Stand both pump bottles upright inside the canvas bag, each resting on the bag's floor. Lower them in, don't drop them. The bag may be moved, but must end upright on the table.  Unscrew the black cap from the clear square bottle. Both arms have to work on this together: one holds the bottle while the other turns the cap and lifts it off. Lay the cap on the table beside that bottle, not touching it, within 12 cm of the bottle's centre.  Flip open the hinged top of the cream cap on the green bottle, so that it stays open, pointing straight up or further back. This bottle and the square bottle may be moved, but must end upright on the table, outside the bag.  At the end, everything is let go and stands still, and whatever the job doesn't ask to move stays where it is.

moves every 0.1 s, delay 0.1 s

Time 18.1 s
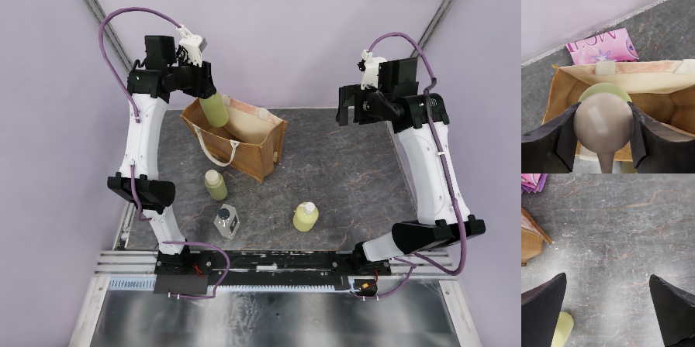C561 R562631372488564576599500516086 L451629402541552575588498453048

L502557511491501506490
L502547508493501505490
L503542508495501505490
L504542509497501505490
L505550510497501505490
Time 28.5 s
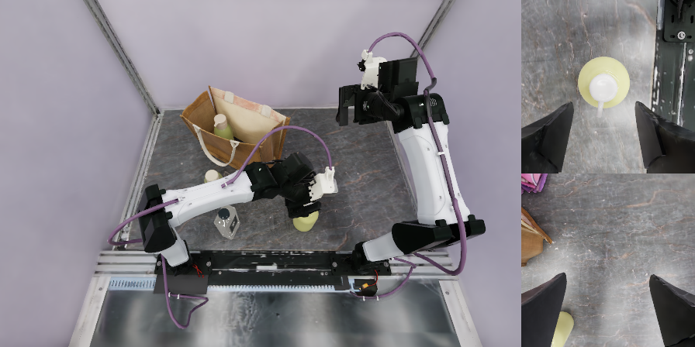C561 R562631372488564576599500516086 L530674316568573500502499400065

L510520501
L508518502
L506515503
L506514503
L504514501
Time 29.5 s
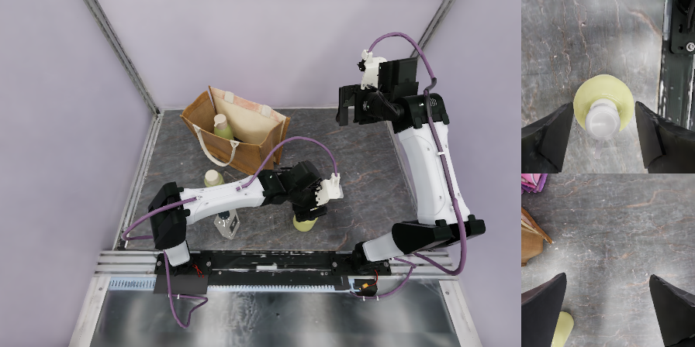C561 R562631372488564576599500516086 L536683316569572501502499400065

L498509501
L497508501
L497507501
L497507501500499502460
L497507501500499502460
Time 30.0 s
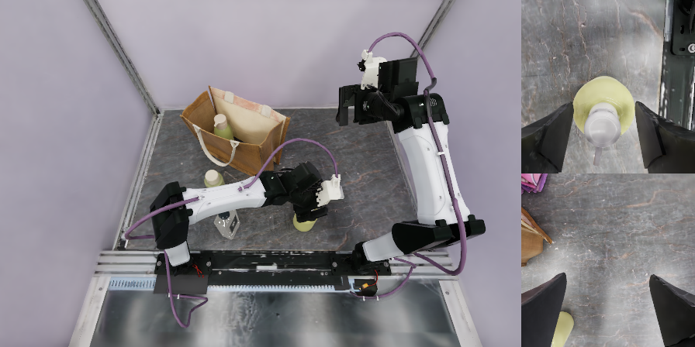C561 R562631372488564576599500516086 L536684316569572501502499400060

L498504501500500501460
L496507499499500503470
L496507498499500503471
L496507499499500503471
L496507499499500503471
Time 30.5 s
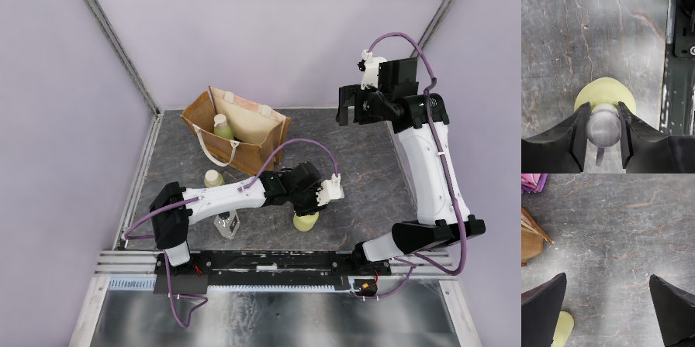C561 R562631372488564576599500516086 L537683316570571502503500400029

L496507499
L496507499
L496507499
L496507499
L496506499
L496506499
L496506498
L496506498
L496506498
L496506498
L496506499
L497506499
L497505499
L497505499
L497505499
L497505499
L497505499
L497505499
L497505499
L497505499
L497505499
L496491499
L495477500499499501490
L489454502499494501490
L484431504500490499490
L481409507501486495490
L494409510504488488490
L508413511507492481490
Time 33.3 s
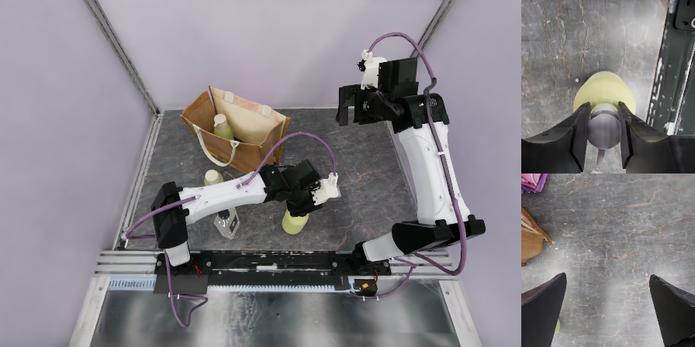C561 R562631372488564576599500516086 L528681315555584502510495401029

L517422511509496477490
L519427510509498476490
L521426511509498475490
L524425512510499474490
L524426511510499474490
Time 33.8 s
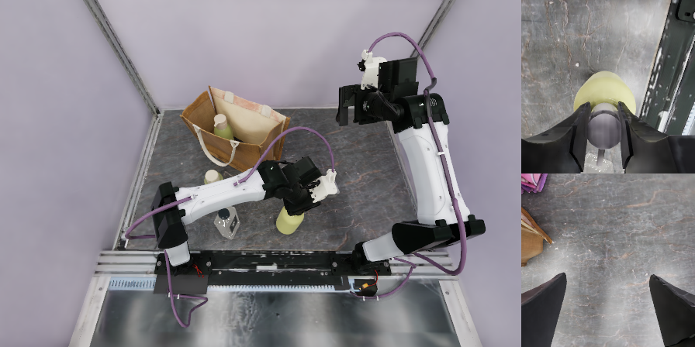C561 R562631372488564576599500516086 L525679315551586503515495401029

L514409512510495475490
L511423510508495479490
L497422511507490482490
L483430512506486488490
L468434515505481491490
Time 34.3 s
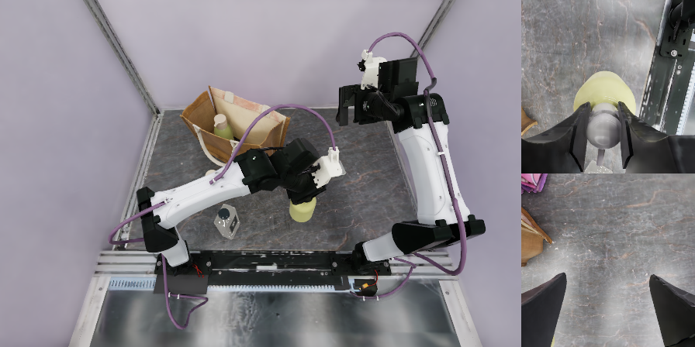C561 R562631372488564576599500516086 L528654317568573513520499402029

L460430520506477490490
L453427524507475487490
L449426526508473486490
L449428527509472486490
L450432529509472486490
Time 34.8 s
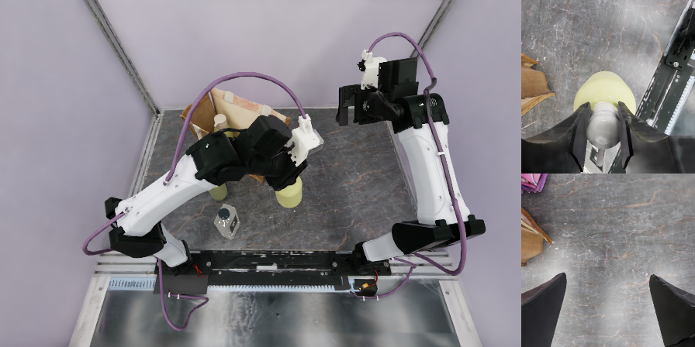C561 R562631372488564576599500516086 L512631321568565533543500410029

L452442535509472488490
L453450542508472489490
L459464547507475492490
L465473548507479494490
L473481548506482495490
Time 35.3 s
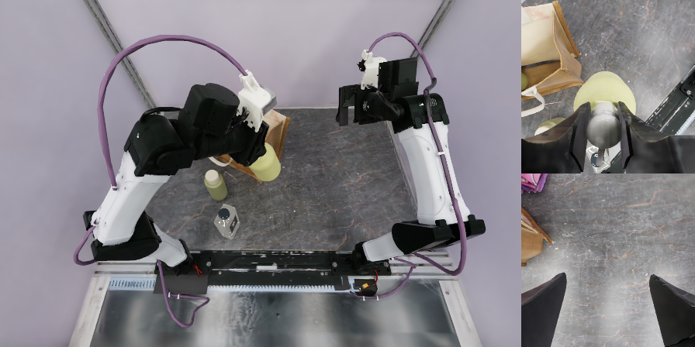C561 R562631372488564576599500516086 L492612332561555557569499428029

L487488538506488496490
L491489541506490496490
L493490545506490496490
L488488553507488496490
L492488548507490496490
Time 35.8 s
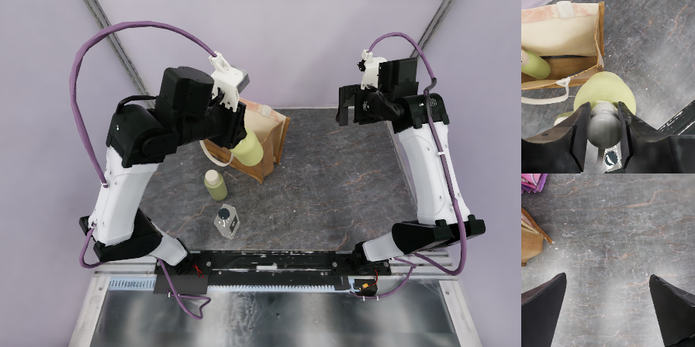C561 R562631372488564576599500516086 L481609342550554567581499441029

L496491549508493497490
L498493551508495497490
L499494552508495497490
L506497558509497496490
L514498557510500496490
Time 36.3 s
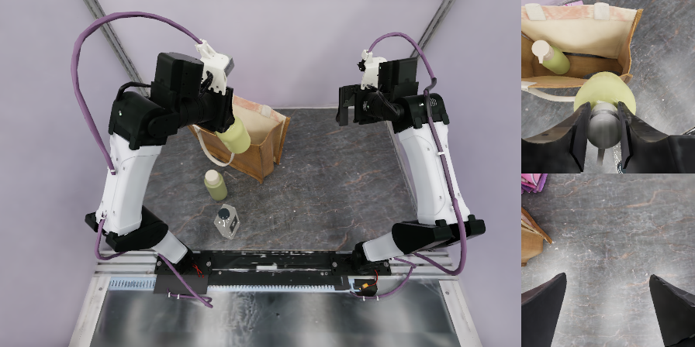C561 R562631372488564576599500516086 L472612355540556572588499452029

L519497555510502495490
L520496546510502496490
L519499544509502496490
L518498540509502497490
L516497539509502496490
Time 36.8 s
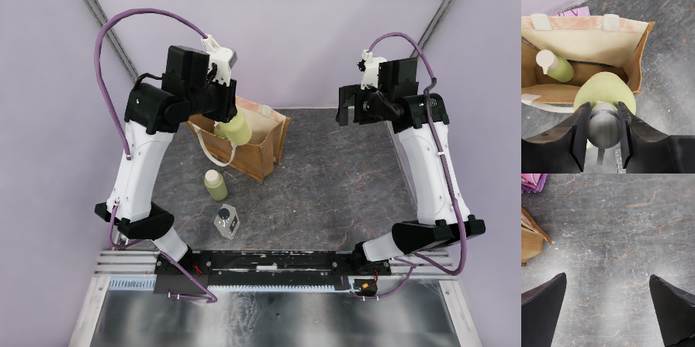C561 R562631372488564576599500516086 L474615364539556573588499453029

L515498539509502497490
L514498538509502497490
L514497536509502497490
L514497535509502497490
L514498535509502497490
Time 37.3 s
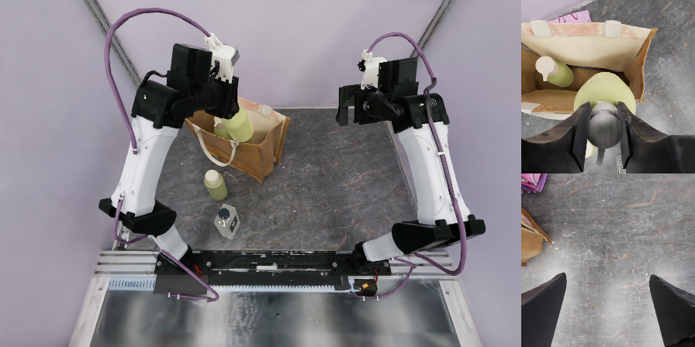C561 R562631372488564576599500516086 L475617369540556573588498453029

L513498535509502497490
L512497532509501497490
L512495530509501497490
L512494527509501497490
L512494526509501497490
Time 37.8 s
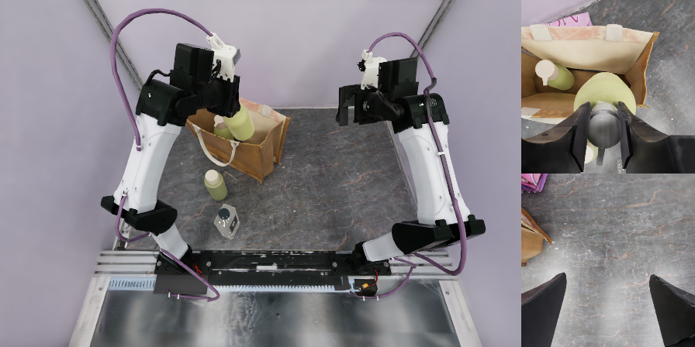C561 R562631372488564576599500516086 L475618371540555573588498453029

L511494526508501497490
L511494526508501497490
L510492524508501497490
L509489520509501497490
L507485514509501497490
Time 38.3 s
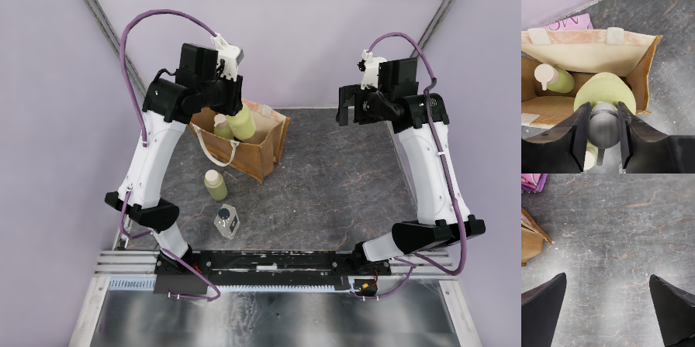C561 R562631372488564576599500516086 L477620375540556573588499453029

L505483509508501496490
L504484506507501496490
L502488504505500497490
L501491501503500498490
L499495499
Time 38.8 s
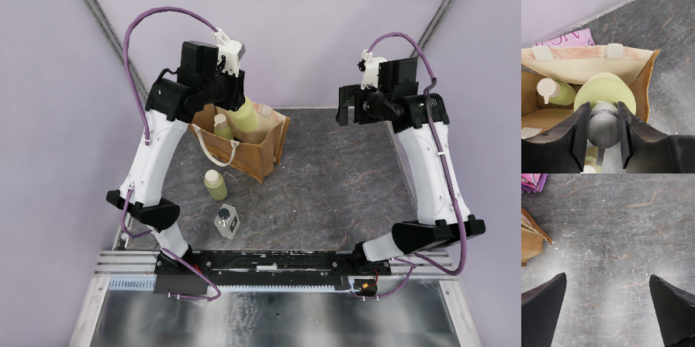C561 R562631372488564576599500516086 L479617378542550576587500451029

L498497498
L498498497
L498498497
L499498497
L499498497
L499498497
L499498497
L499498497
L499498498
L499498498
L501513501498500501490
L503528505496500502490
L505543509494500503490
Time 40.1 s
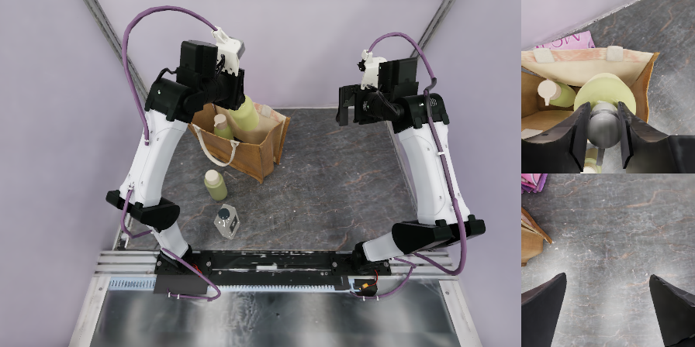C561 R562631372488564576599500516086 L479618378542550576587500451030

L505536510496500502490
L507534513497500502490
L507531515498499501490
L508536517497499502490
L506532514497499502490
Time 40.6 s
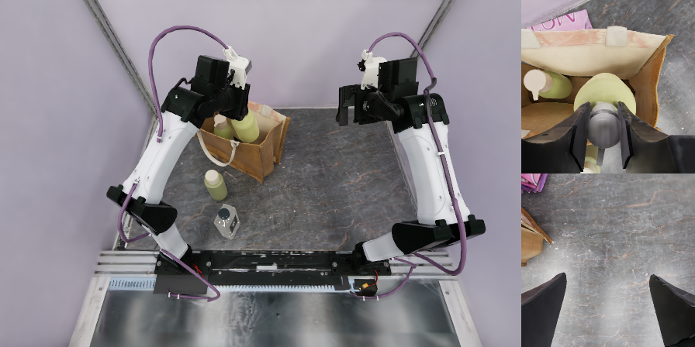C561 R562631372488564576599500516086 L480632380540558571587500451030

L507538514494500503490
L508546516492499504490
L509558519489499506490
L508557517489499506490
L507563515488499507490
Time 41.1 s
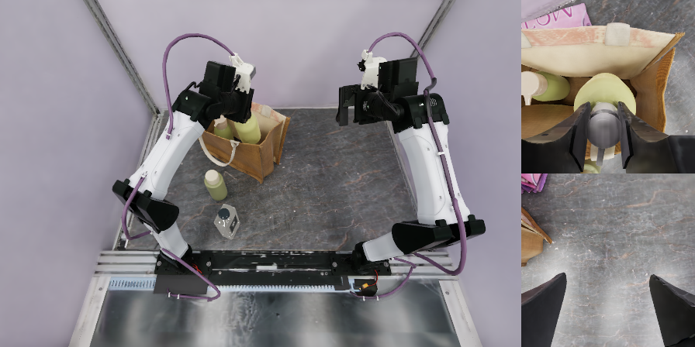C561 R562631372488564576599500516086 L482640384539562569587500451030

L505563513489499506490
L505560512490499506490
L505564512491499505490
L504568511492499504490
L502560507493499504490
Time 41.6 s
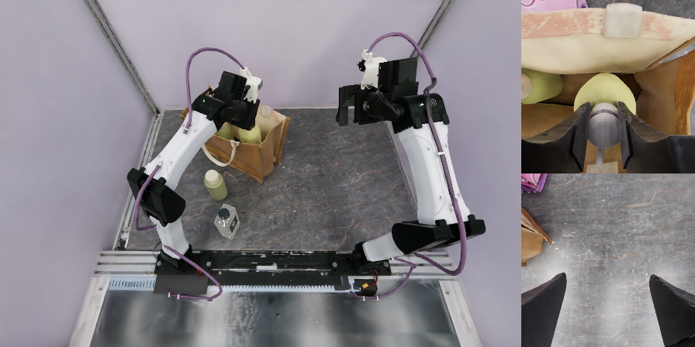C561 R562631372488564576599500516086 L484656387535569563587500451030

L501559506495499503490
L501557506497499502490
L500553505
L499546503497499502490
L498534503
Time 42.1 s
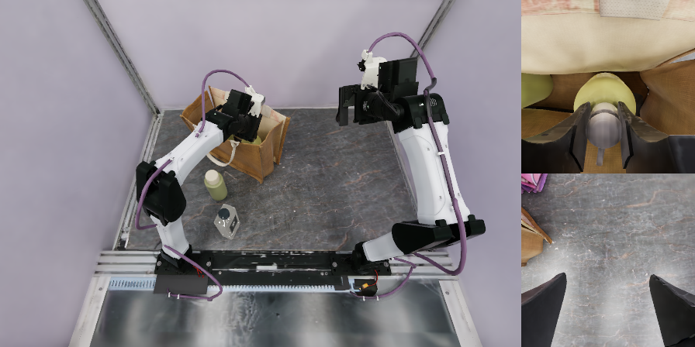C561 R562631372488564576599500516086 L485674388534573560587499451030

L499528504
L498532502
L496537498496500502490
L495534497496500503490
L495529496496500503490
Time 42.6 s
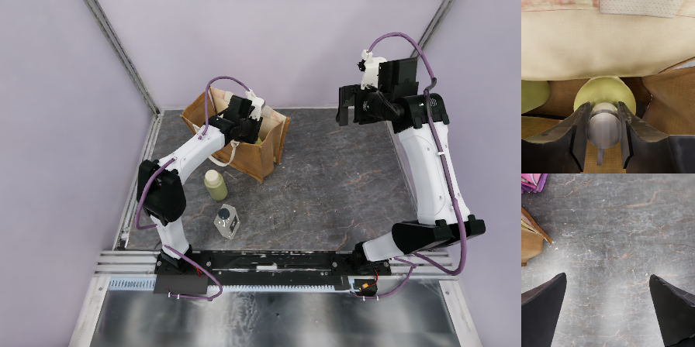C561 R562631372488564576599500516086 L485678390535571562587499452030

L496523497496500502490
L497520497496500502490
L497521496496500503490
L496522495495500503490
L496521495495500503525
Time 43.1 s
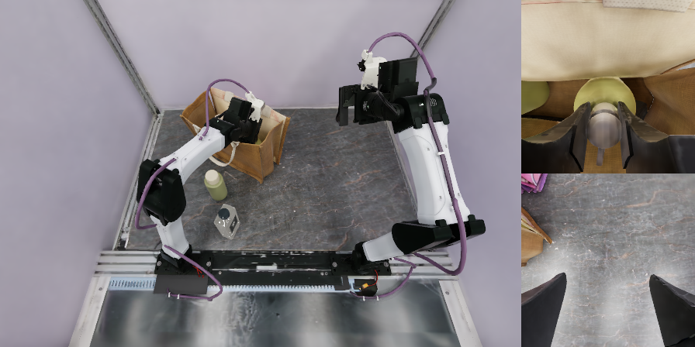C561 R562631372488564576599500516086 L485679390535570562588499452030

L497517496496500503525
L498512498497500502524
L497514495495500503500
L495516492494500504500
L495517491494500504500
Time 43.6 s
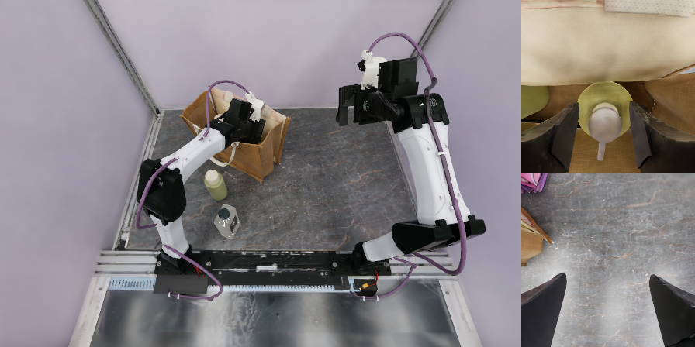C561 R562631372488564576599500516086 L486680391535569563588499452053

L495516491494500504500
R491509493500495500500 L494500489494500503500
R481519486500490500500 L493482488495500503500
R473527480500486500500 L494463488497500501500
R473517484502486500500 L497457494
